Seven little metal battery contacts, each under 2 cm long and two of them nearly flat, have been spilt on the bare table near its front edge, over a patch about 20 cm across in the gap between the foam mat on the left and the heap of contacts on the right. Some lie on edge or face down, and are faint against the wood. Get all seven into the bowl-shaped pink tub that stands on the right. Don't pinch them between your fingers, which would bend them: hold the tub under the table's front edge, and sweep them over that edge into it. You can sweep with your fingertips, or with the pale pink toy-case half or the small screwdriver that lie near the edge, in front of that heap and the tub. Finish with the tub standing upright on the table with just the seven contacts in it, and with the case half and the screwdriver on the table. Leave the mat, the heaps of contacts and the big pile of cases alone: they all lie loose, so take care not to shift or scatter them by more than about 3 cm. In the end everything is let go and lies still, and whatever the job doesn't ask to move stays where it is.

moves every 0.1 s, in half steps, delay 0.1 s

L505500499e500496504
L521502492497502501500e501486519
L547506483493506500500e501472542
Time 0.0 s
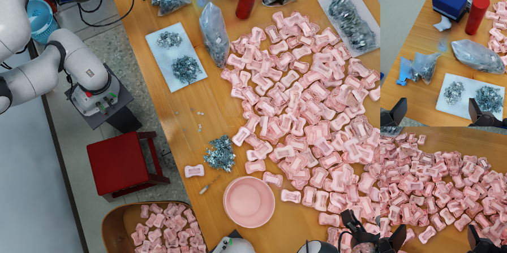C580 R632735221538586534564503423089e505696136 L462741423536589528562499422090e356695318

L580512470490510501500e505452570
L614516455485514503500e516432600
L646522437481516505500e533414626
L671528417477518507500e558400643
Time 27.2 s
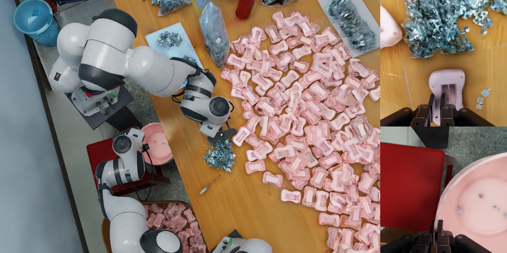C580 R441859283500600500591500541006e479724193 L530833315503600503404504471011e448684336

L501506503
L501506503
L501506503
L501506503
L501506503
L501504503
L501504503
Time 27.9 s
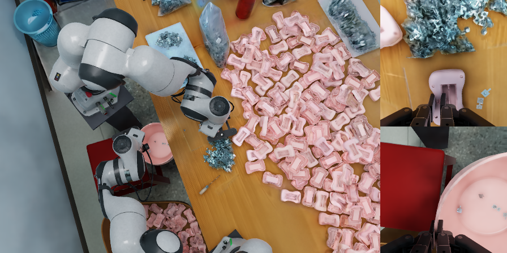C580 R441859283500600500591500541006e479724193 L530833315503600502405504471011e449685336

L492504502
L482500499
L470498496
L456496493
L442492489
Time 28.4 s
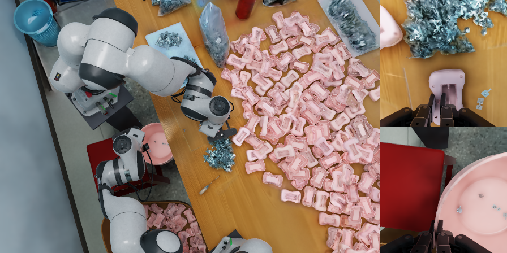C580 R441859283500600500591500541006e479724193 L530833315503600502405504471011e448684337

L425490486
L413486486
L408488488
L408484490
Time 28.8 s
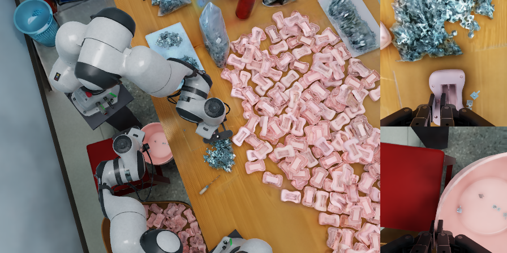C580 R441859283500600500591500541006e479724193 L527833313504600501404504472012e447683336

L410480491
L411480494
L412482495
L415482495
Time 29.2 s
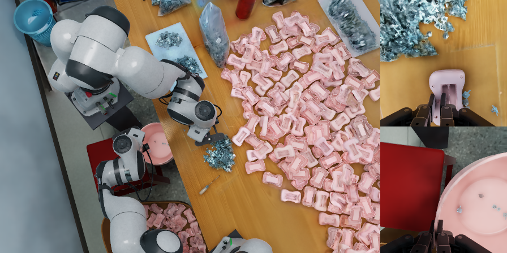C580 R441859283500600500591500541006e479724193 L518833310503600501404503471012e443681336

L417482496
L419482497
L418480498
L418480498
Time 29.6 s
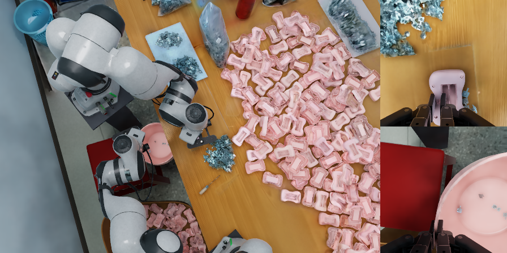C580 R441859283500600500591500541006e479724194 L509833307503600501404503471012e439679336

L416480497
L419480497
L419482497
L419480497
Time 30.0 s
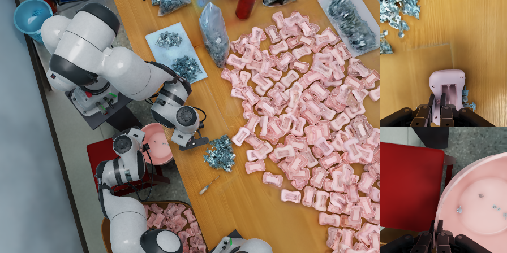C580 R441859283500600500591500541006e479724194 L501833305503600501404503471012e435677337

L419480497
L419476497
L420480495
L421480496
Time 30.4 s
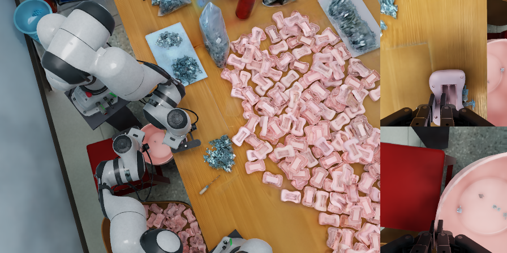C580 R441859283500600500591500541006e479724194 L494833303503600501404503471011e432676337

L426484496
L439484501
L442484503
L444484504
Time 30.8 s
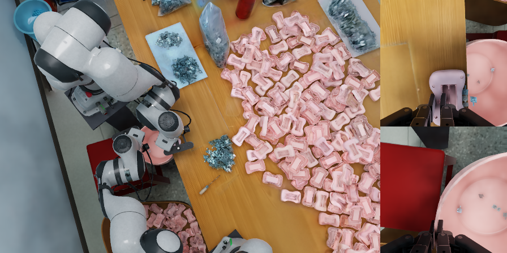C580 R441859283500600500591500541006e479724194 L487833301503600501404503471011e429674337

L444482504
L447482504
L449482505
L452482507
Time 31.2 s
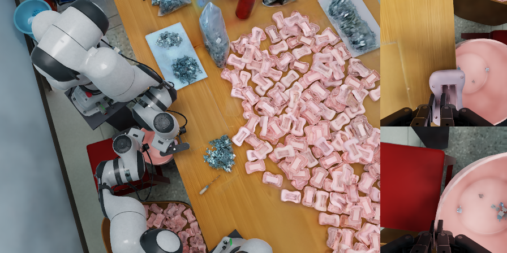C580 R441859283500600500591500541006e479725194 L483833300503600501404503471011e428674338

L453482505
L455480506
L461480507
L467480509
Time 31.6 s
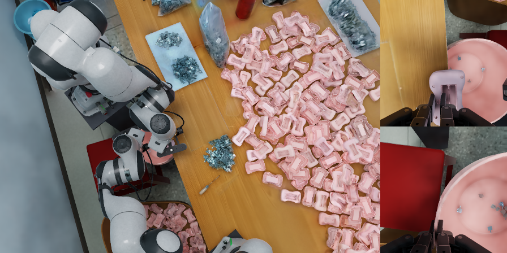C580 R441859283500600500591500541006e479725194 L480833299503600501404503471011e427673338

L471480511
L473480510
L500500500500500500490
L500500500
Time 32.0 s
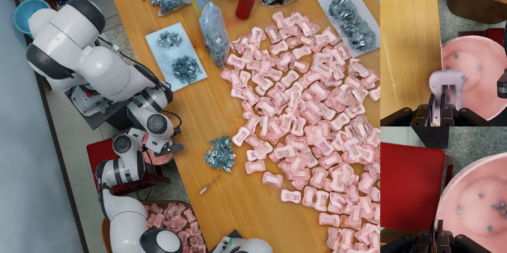C580 R441859283500600500591500541006e479725194 L477833300502600502404503471011e426673339

L509500496
L509500496
L509500496
L510500494
L510500494
L510500494
L509500496
L509500496
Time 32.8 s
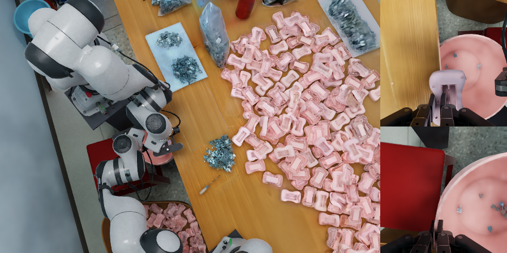C580 R441859283500600500591500541006e479725194 L477833300503600502404503471011e425673339

L508502498
L508502498
L505502499
L504502500
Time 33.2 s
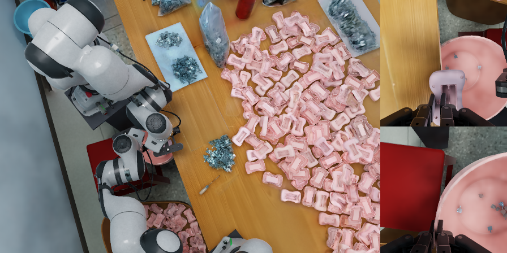C580 R441859283500600500591500541006e479725194 L477833300503600501404503471011e425673339

L502504501
L501504503
L501504503
L501504503
L500504500
hold
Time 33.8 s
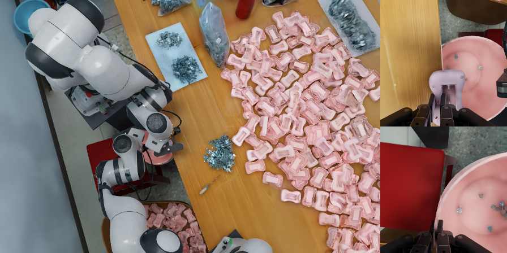C580 R441859283500600500591500541006e479725194 L478833300503600501404503471011e425673339

hold
hold
hold
hold
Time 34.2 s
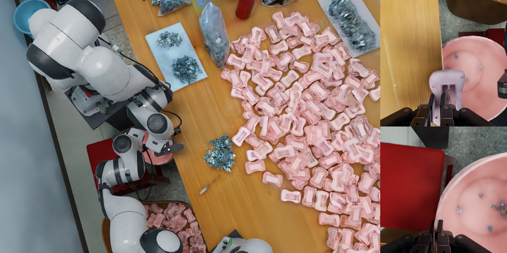C580 R441859283500600500591500541006e479725194 L478833300503600501404503471011e426673338

hold
R484502491 L507486504
R469504482 L518474508
R445508470 L540470526501500503490
R430514461 L561468542
R421520456 L576470560498500503490
R420524455 L582474569
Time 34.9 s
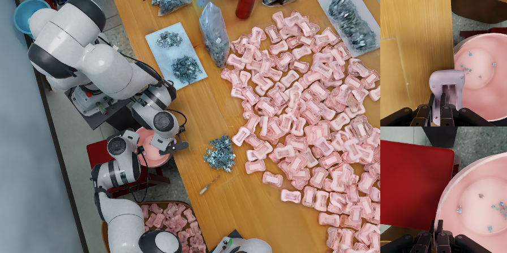C580 R434859279498600499591502542006e478726192 L484832303501600502404502471011e427673340

R425516458 L574482564
R428506460503504495494 L563488555
R455464467502514497494 L542500536501500503490
R480424475502524497494 L526510522
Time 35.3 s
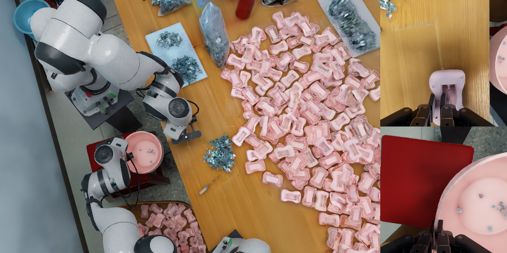C580 R422861272498600498591502541006e476729188 L495829312501600501404501471011e429673342

R505380480505532496494 L515518511
R521348473504538498494 L509522505
R534330462501542498494 L507524504
R544326452498542499494 L506522501
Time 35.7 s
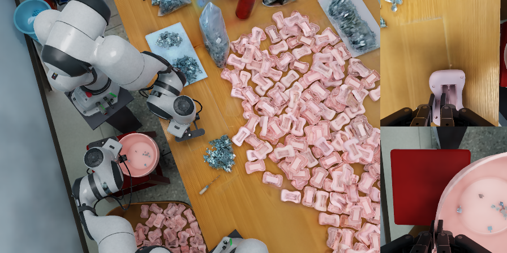C580 R418846271498600502596501528006e477724182 L497831314499600501404500471011e431674341

R552330447496542500494 L506516501
R555336446496542500494 L507508500
R565346445497544498494 L505504499
R572354445497546498494 L504504500
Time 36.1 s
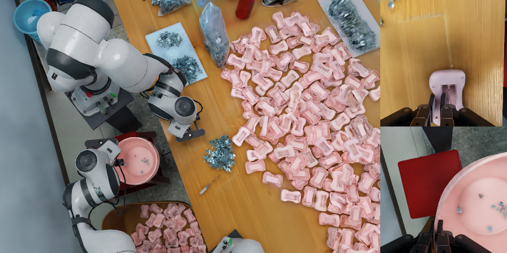C580 R420820267497600503600503508006e483709173 L497833314499600502404499471011e433675340

R603382442497548498494 L504504500
R632408440496548500494 L504502500
R663448440496546500494 L503502499
R680480438494544499494e600418431
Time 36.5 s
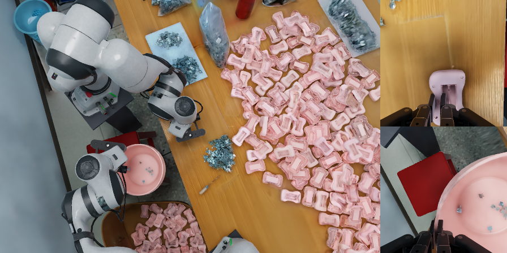C580 R430799263496600504599504484006e493696163 L498833314499600501404500471011e434675340

R686502439496544500494e598430432
R686512444498542499494
R683514449499542497494
R679516451498542499494
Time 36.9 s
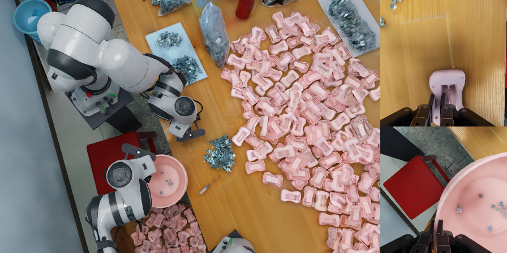C580 R454794257496600504593505464006e505688152 L498833314500600501404500471011e434675340

R678518458498542499494
R679520468501542498494
R681520476502544497494
R684520482505544496494
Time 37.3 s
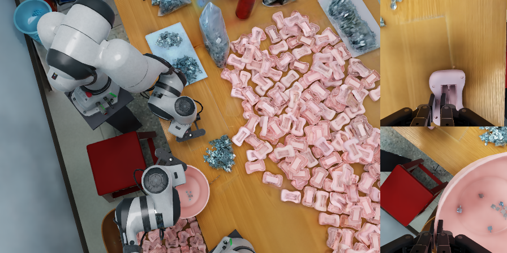C580 R477793253494600501584506446006e514684144 L498833314500600501404500471011e434675340

R687518489506544494494
R689516490507544492494
R689516490507544492494
R685516488504544493494
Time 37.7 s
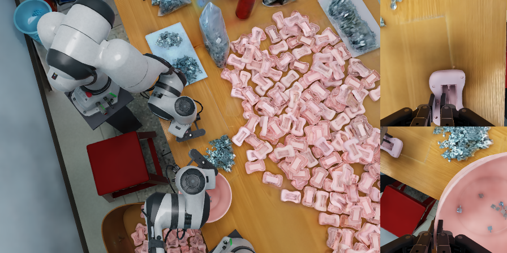C580 R501793254493600503571507430006e517685139 L498833314500600501404500471011e434675340

R687518489503544495494
R689518490501544494494
R692518489500542493494
R692518489498540492494
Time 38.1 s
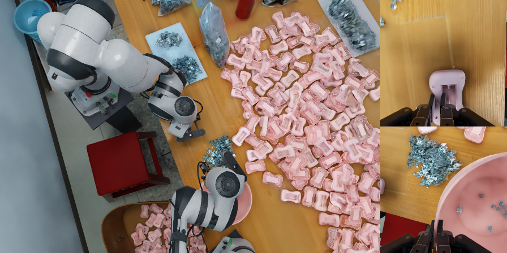C580 R524793255492599507553510416006e515687138 L498833314500600501404500471011e434675340

R678524485498536492494
R663532482496532491494
R624554478495520488494
R589574475493510489494
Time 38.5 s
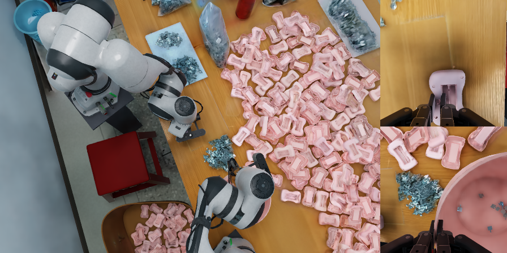C580 R546793257492599510536512407006e511686145 L498833314500600501404500471011e434675340

R555592474492502490494
R531602474491500492494
R519592476493498496494e521466568
R514580476494498499494e515472562
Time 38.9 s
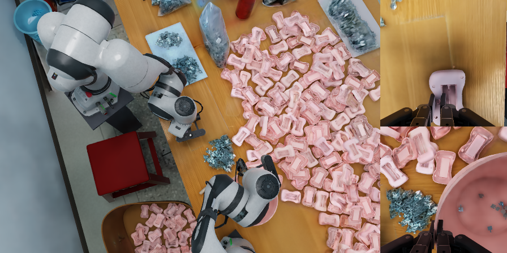C580 R553801257497599510533511406006e511683151 L498833314500600501404500471011e434675340

R516564477494498499494
R520556477495498497494
R519552479495498497494
R518552478495498497494
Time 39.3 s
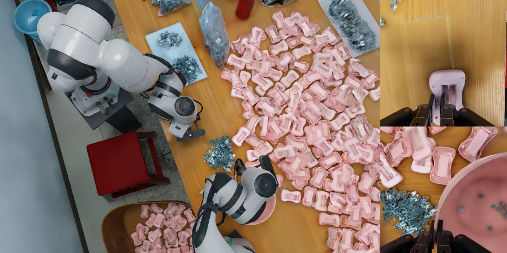C580 R553806257496599509533510406006e513681157 L498833314500600501404500471011e434675340

R516546477495498497494
R515540474
R514534476
R514530476
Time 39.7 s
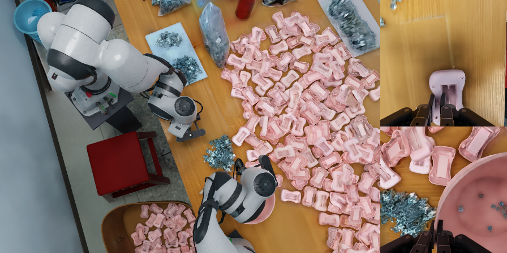C580 R553809257496600509533510406006e514679160 L498833314500600501404500471011e434675340

R516528477
R516528477
R515526479
R510520483
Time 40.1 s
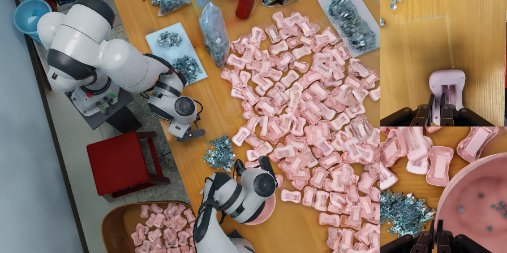C580 R554811256497600508533509406006e514679161 L498833314500600501404500471011e434675340

R505510491
hold
hold
R499498502500500500534 L499500502500500500514
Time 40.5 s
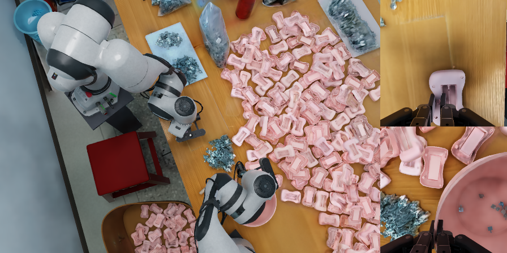C580 R555813254497600507534508406006e515678162 L498833314500600501404500471011e434675340

R499496502500500500534 L499500502500500500513
R499496502500500500533 L499500502500500500513
R499496502500500500520
R499494502500500500507 L497498501
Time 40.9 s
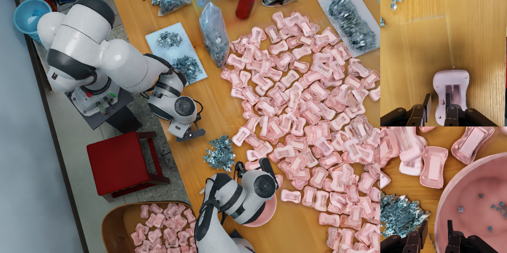C580 R555813254497600507534508406036e515678162 L498834314500600501404500471025e434675340

R499494502e484510491
R499478502e473520475 L497484501
R499464502 L497470501
R500436500 L497444501
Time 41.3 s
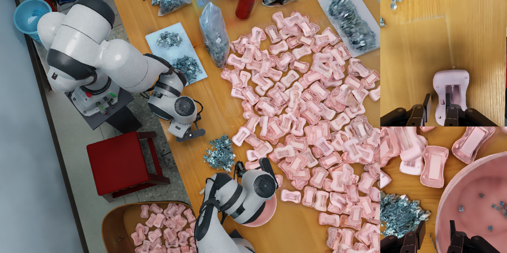C580 R554812254497600507534508406039e514679162 L498834314500600501404500471025e433675340

R505412499 L497420501
R510398494501500494500 L500398500
R511394490501498491500 L504384500
R509412484499500490500 L505392503
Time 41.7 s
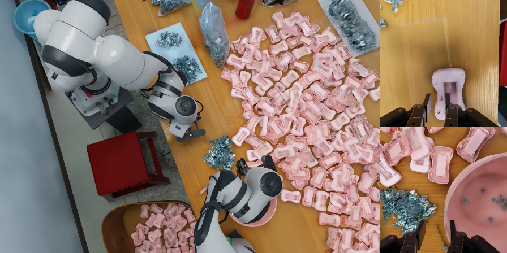C580 R554803256493599508533510406039e510683156 L497829314498600501404498471025e430674342

R508430482499502490500 L503406506
R508456482497504489500e470542457 L502432508
R508474482496504491500e478530471 L501452510
R508484482495504493500 L500464512
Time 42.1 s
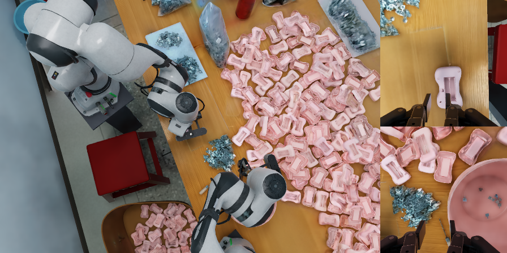C580 R554794256494599509535511407039e506688149 L498820313498600500404498472025e424671347

R508488482495504493500 L500468512
R508490482495504493500 L500468512
R508490482495504493500 L499470509
R508488486497504494500 L498474503
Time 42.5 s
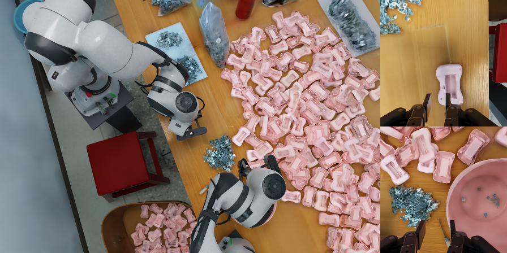C580 R554793256495600508535510407039e505689149 L498818314498600501404499471025e422670348

R505490491 L496482500
R500494496 L494492499
L495502497
L498506496
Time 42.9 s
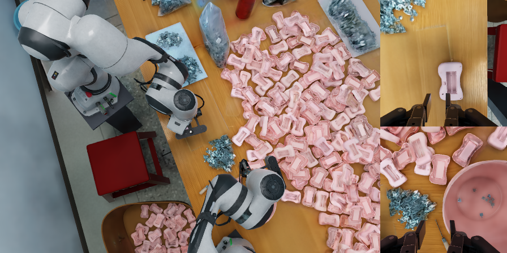C580 R555792254498600508533508406039e504691147 L498815315500600501404500471025e419669350

R499504497 L501506498
R501504498 L504506498
R501504498 L505504499
R501506498 L505504499
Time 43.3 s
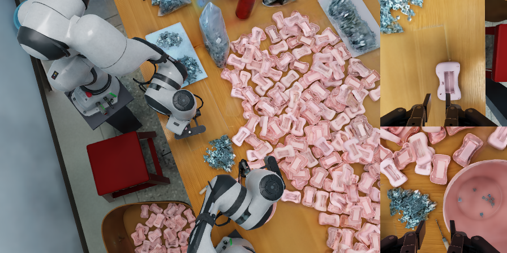C580 R555791254498600508533508406039e503691146 L497815314499600501404500471025e419669351

R501506498 L505504499
R500504500 L505504499
L505504499
L505504499
L505504499
L505504499
L504504500
L504506500
L503504499
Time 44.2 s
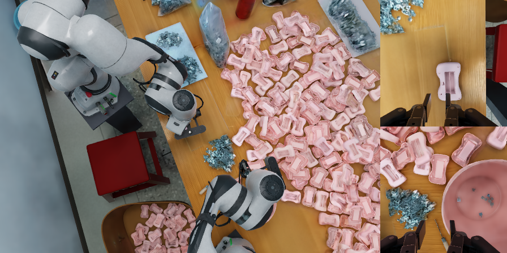C580 R555792254498600507533508406039e504691146 L497815314500600501404500471025e419669351

L503504499
hold
hold
hold
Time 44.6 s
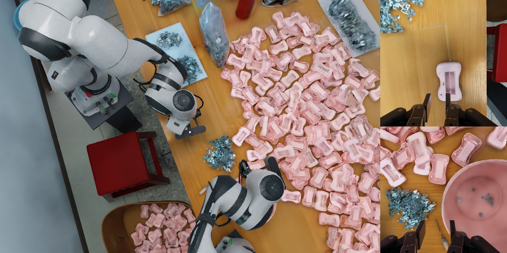C580 R555792254498600507533508406039e504691146 L497816314500600501404500471025e419669350

hold
hold
hold
hold
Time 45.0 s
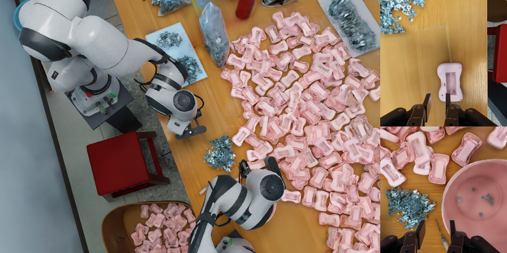C580 R555792254498600507533508406039e504691146 L498816314500600501404500471025e420669350

hold
hold
hold
hold
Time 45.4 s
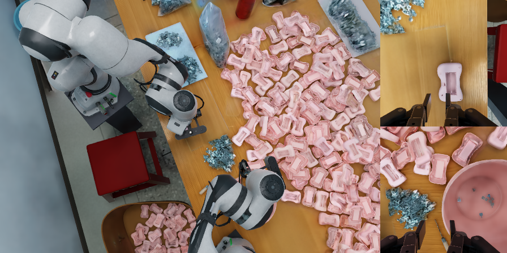C580 R555792254497600507533508406039e504690147 L498816314500600501404500471025e420669350

hold
hold
hold
hold
